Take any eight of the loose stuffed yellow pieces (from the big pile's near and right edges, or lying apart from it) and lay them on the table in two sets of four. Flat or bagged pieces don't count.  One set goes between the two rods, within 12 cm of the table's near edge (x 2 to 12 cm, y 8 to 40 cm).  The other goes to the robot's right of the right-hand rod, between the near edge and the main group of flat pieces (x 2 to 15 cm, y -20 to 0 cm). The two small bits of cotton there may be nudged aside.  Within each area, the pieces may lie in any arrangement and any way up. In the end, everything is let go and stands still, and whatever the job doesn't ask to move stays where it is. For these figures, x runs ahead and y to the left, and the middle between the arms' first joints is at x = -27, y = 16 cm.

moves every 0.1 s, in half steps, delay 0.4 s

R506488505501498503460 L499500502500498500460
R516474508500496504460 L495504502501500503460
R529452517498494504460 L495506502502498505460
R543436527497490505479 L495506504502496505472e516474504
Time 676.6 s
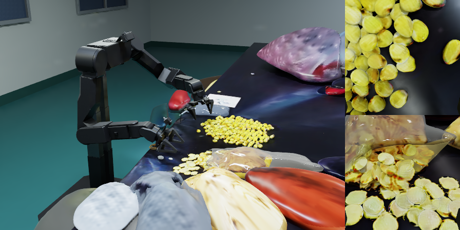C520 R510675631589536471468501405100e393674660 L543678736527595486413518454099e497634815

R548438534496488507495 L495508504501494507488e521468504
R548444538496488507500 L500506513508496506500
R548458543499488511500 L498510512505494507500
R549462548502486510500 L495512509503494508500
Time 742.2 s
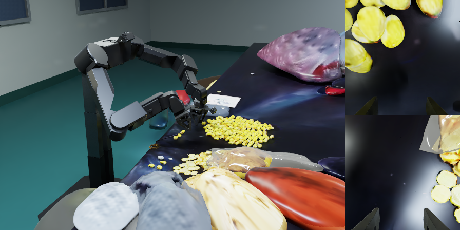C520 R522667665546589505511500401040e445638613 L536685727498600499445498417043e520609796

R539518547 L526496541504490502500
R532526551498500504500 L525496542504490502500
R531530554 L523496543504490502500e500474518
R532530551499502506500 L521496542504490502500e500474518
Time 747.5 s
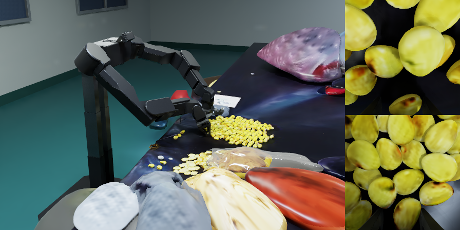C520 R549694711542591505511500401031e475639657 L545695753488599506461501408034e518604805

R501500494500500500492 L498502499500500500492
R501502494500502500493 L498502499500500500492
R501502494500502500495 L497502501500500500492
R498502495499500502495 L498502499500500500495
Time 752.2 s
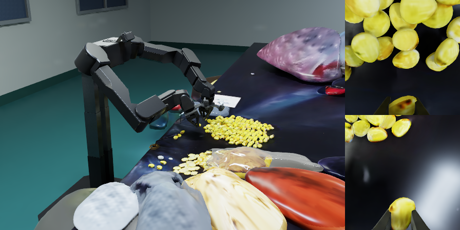C520 R532673691543590505511500401016e466634630 L545685743491600504455500411019e520601801

R453486435e462464435 L470504466496516495500
R454484431 L467504472497516496500
R455486434 L464506474496516498500
R452492437 L464506474497516496500
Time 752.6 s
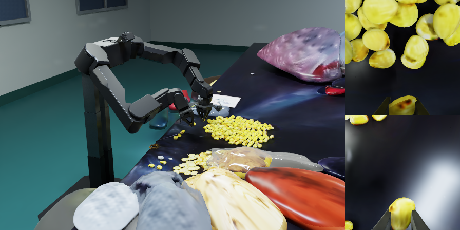C520 R524669681543590505511500401016e461630619 L542684738494600502449499414019e520601799

R450496436 L462508478497516496500
R448500435e438472445 L459510479496516498500
R448502435502504505500e435470446 L460510482496516498500
R450500431 L460510486498514499500
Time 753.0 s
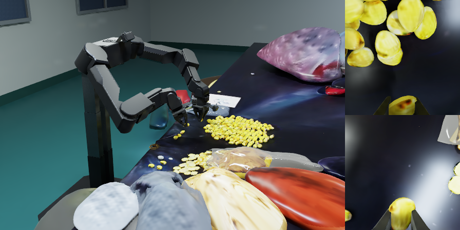C520 R516666671543590504512499401016e453624609 L538684734499600500442499419019e521601799

R452504437 L459510488498514499500
R448512435 L461512489497514496500
R446514434 L460512490496514498500
R449516433 L459512492498512499500
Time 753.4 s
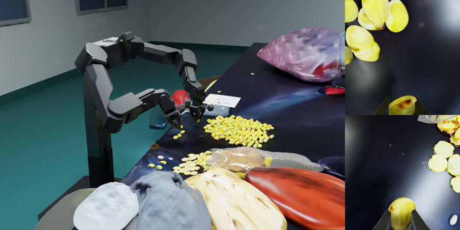C520 R508665661542590504512499401016e442620600 L533683731502600497435499424019e521602799

R450520436 L464512495499512497500
R449526438 L462514496498512499500
R449530438 L462516496498512499500
R453534439 L463520497498510499500
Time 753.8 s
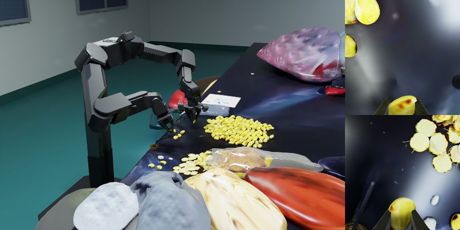C520 R499666651542590505513499401016e429617593 L528684728505600494429499430019e520603799

R455540439500506504500 L465522498498510499500
R459548440498506504500 L465524498500510500500
R462556435497508505500 L465526498500510500500
R464560439496508507500 L473528495500508500500
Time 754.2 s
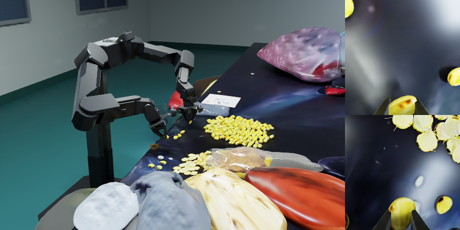C520 R491671642543590506513500401016e417614589 L523685727507599492424500435019e520604799

R470558444496508507500 L475528496499506502500
R475548453497508505500e472504501 L480524494
R480540460497508505500e477506501 L485522494
R484536462497508505500 L488522494
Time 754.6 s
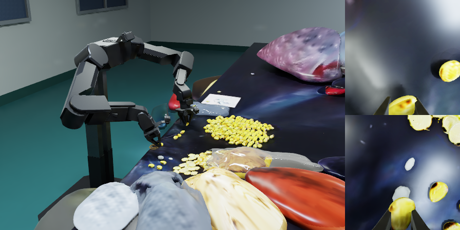C520 R485678636544590507514501401016e409612587 L519688727508599490421501439019e520606799

R492526462495506502500 L490520493
R495522466495506502500 L489518490
R491522473 L491518491
R491522478 L493518492
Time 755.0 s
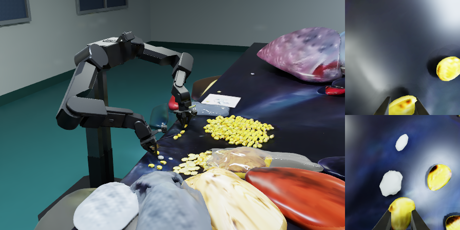C520 R481687634541591508513502401016e405613588 L517691728508599490421500439019e519608799

R491524478 L494518495
R492526480 L495518493
R494524481 L493518492
R496516487 L493516492
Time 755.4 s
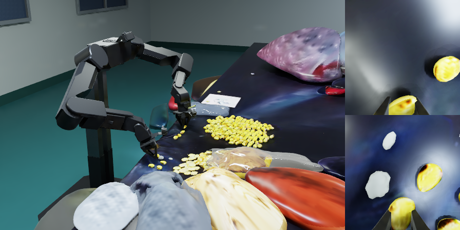C520 R482689631542590506512501401016e405614588 L516692727508599489420500440019e519609798

R497512489 L494514490
R497510489 L496512491
R497510489 L494512490
R497510489 L493512492
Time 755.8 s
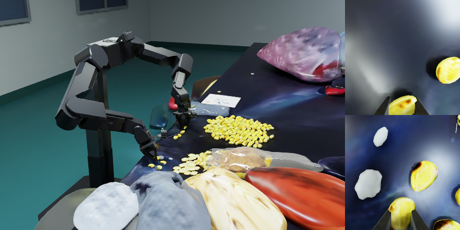C520 R482691629542590505511500401016e405614588 L516693728508599489420500440019e519609798

R497508492 L494508495
R498504495 L498504499
hold
R498500499500500500519 L501502498501502498519
R498500499500500500519 L499500497501502498519
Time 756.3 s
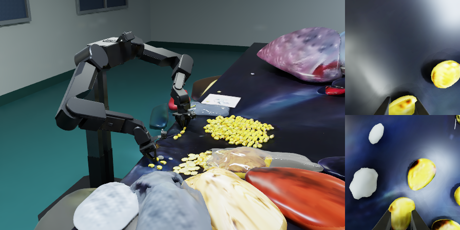C520 R481692629542591504510500401016e405614588 L515694727508599490420500440019e519610797

R500500500500500500512 L498500499500500500512
hold
hold
hold
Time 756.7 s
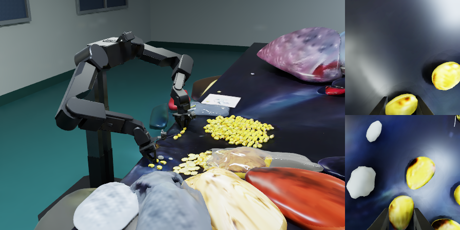C520 R481693628541591504510500401027e404615588 L515695726508599490419501441031e519611797

hold
R498482499 L499480502
R498464499 L499462502
R494436499 L496438503
R491412495 L498418508
R489408490 L494420515
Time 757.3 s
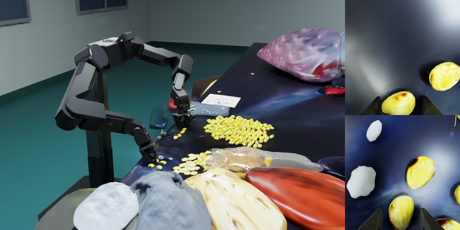C520 R481693628541591504510500401034e404614588 L515695726508599490419501441037e519610797

R486422497 L489430517
R483442502 L486450518
R485450499 L490460515
R490466497 L495474509
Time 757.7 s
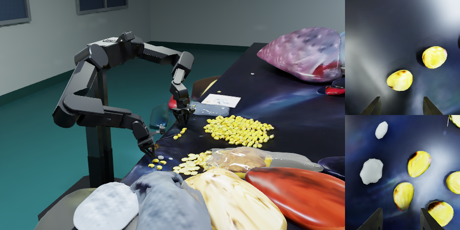C520 R479684628540592504510500401034e402610587 L514685727509599491419502441037e520605798

R496478498 L499484506
R500484500 L502490505
R500484500 L502492505
R500484500 L502492505
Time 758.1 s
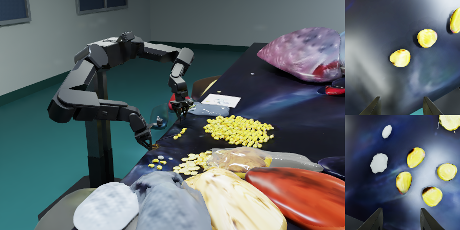C520 R476676628540591504511500401034e399604585 L512677730508599490419501442037e520601802

R501484498 L502492505
R500488496 L503492504
R497494496 L502496501
hold
hold
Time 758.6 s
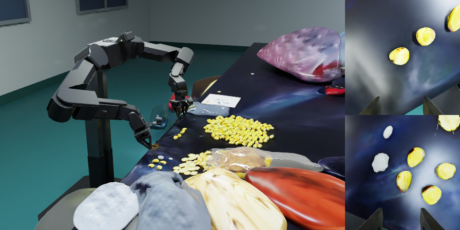C520 R476675629541591505511500401034e398603585 L512676730508599490419501441037e519600803

hold
hold
hold
hold
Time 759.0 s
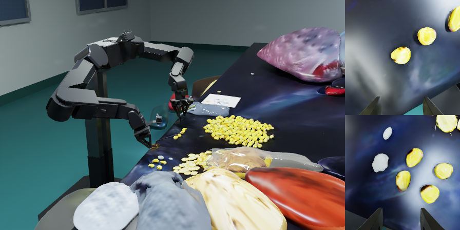C520 R475674628541591504511500401034e398603585 L512675730509599490419501441037e519599803

hold
hold
hold
hold
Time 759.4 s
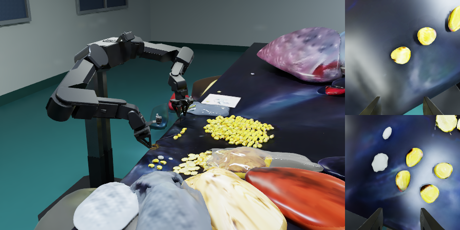C520 R475674628541591504511500401034e397602585 L512675730509599490419501441037e519599803

hold
hold
hold
hold
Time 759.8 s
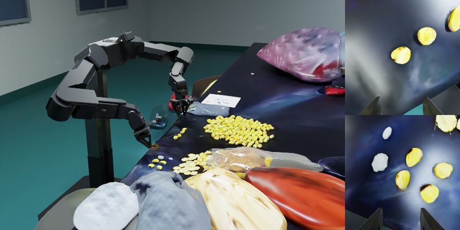C520 R475674628541591504511500401034e397602585 L512675730509599490419501441037e519599803

done
